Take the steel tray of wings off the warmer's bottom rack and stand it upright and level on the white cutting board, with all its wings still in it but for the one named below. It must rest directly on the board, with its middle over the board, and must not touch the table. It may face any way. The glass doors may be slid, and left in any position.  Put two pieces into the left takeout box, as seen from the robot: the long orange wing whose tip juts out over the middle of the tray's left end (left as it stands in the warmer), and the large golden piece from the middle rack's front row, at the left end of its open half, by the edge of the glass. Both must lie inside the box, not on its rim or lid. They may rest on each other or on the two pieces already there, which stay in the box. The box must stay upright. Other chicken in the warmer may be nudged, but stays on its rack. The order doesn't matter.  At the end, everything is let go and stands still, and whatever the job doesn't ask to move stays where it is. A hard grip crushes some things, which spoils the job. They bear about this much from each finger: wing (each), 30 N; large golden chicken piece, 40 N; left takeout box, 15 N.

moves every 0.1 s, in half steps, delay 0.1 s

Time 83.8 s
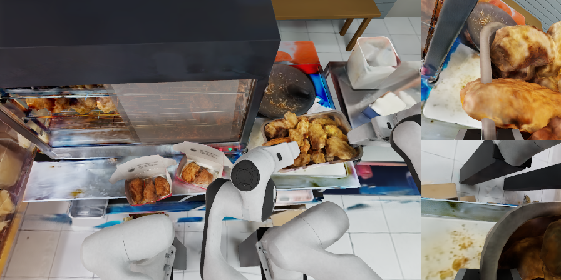C563 R624692343459591505409460486010e621647224 L552692336542574553583446510011e486667201

R532576547507494495491 L538568535499500492490
R528580546507496495491 L532572538499502492490
R524582545507496495491e552542530 L528576538499502494490e546496537
R522584547507496495491e553546530 L528578538499502494490e548500539
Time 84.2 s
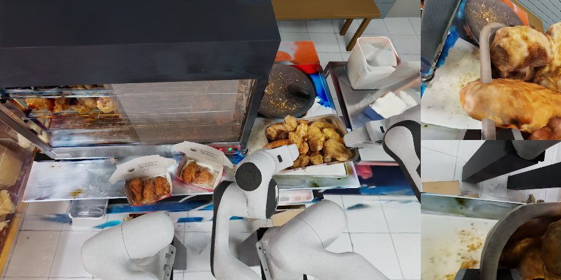C563 R628704347459591505409460486010e627651227 L556705341542573554583445509011e492670205

R519558540507496495491 L523554529499502494490
R517558540509496496491 L521554530497502491490
R517562540509496496491 L521558530499502492490
R521574542509496494491e541540532 L524572533497502491490
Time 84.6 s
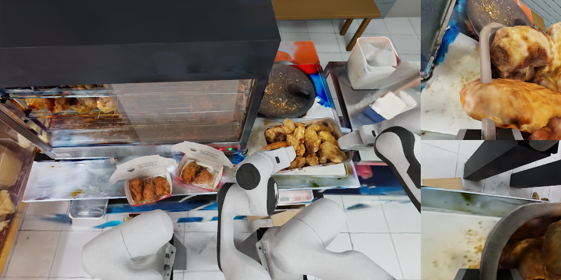C563 R630716350459591506409460487010e632656230 L558716345542573554584446508011e498672208

R517558540507496493491e538538527 L522556526497500491490
R517560542507496495490 L521558528499500492490
R516534537509496496490 L518532522499500492490
R514518533509494496490 L518516515499500492490
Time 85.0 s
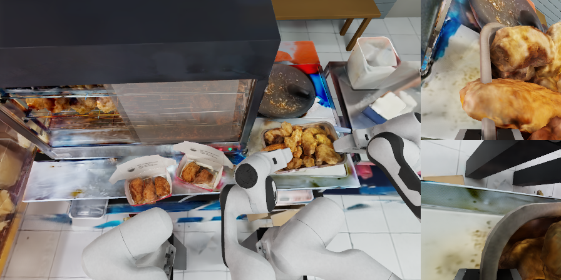C563 R631727353459591506409460487010e636660232 L559726348543574553584446507011e502675212

R515502529507494493490 L519502509499498492490
R514494525507494493490 L517494505499498492490
R512492525507494493490 L516494503497498491490
R512492525505494493490 L516494503497498491490
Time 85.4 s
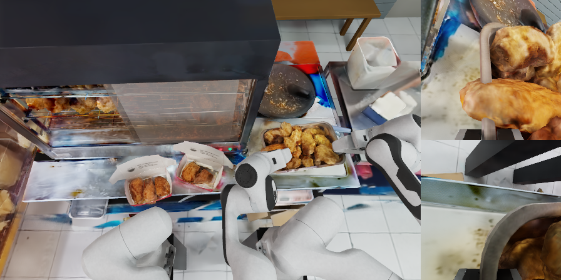C563 R631729354459591507409460487010e637662233 L559728349543573553584446507011e504676213

R512492525505494493490 L516494503497498491490
R512492525505494493490 L516494503497498491490
R513504531507490493490 L516506499500494490490
R511516539507486493490 L517518495500490490490
R511542553507476493490 L520546489500482490490
R511562565509468494490 L524566482500474490490
R512552559509472494490e547548564 L523558486500476490490
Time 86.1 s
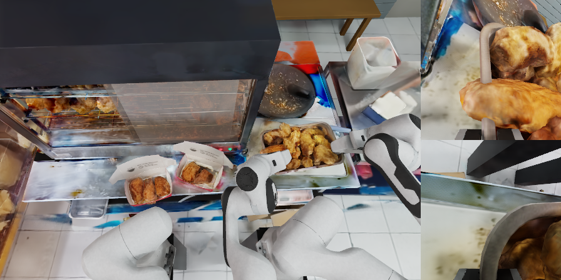C563 R631732355459591506410460484010e639664235 L559732348541573555584446509011e504677213

R515558562509474494490e547558564 L525564494500480490490e513532508
R517562564511476496490 L528568505500482490490e523534518
R519550554509480497490 L527556507498486489490
R516530546509484497491e525544539 L525538507496488489490e514528513
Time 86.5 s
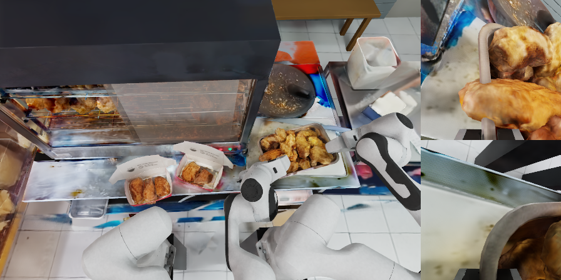C563 R631742361460591503411462476010e644669242 L560742347536572560583446515011e505682213

R518536544509488497491e524544537 L523542516496494489490
R520546546509492496491 L526556523498496489490
R519540540507492495491 L523550518496496489490e522540524
R517546540507494495491 L521558520496498491490e525532529
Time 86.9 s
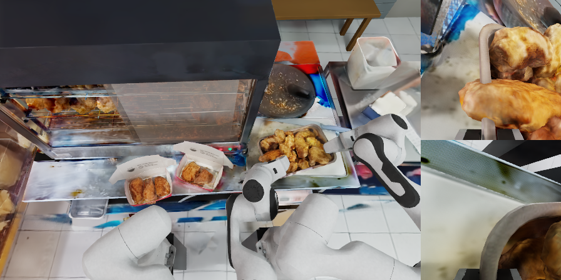C563 R633749364459591503411461475010e647675246 L562748350535571560582445517011e507686216

R514546537507494495491 L516556521497500491490
R510532534507494495490e512528525 L513542517497500491490
R509528530507494493490e510526522 L512540512497500491490
R507526528507494493490 L511536508497500491490
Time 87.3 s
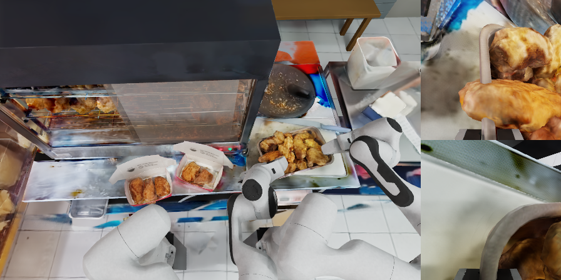C563 R634757365458591503412460476010e649679248 L563755352536571560582445516011e510691219

R508518526507494493490 L509528506497500491490e514494521
R506518525507494493490 L509528504497498491490e516484523
R508518526507494493490 L510526502496498491490
R506512523505492493490 L510522500495498493490
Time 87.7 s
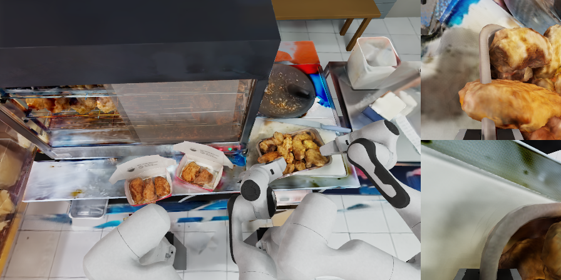C563 R634761366458591504411460476010e649683248 L563760353537571560582445515011e511694220

R506512523505492493490 L511520498494498491490
R506510523505492493490 L509520496496496491490
R506510523505492493490 L509522496494496491490e513474519
R504514523505492493490 L509526494494496491490e513478519
